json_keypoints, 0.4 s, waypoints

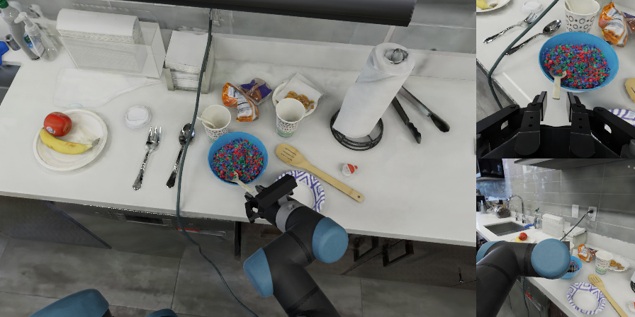R 468 -122 123, 60 43 -67, 58 -81 0, 26. Camera 142 -74 950, 46 0 -89, 0 -100 0
{"arm": {"points": [396.4, -174.5, 203.8, 454.8, -103.7, 123.2, 481.7, -141.2, 123.0]}}

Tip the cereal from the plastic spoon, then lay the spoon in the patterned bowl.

{"arm": {"points": [411.3, -160.3, 191.2, 470.1, -91.5, 109.3, 495.7, -128.1, 109.2]}}
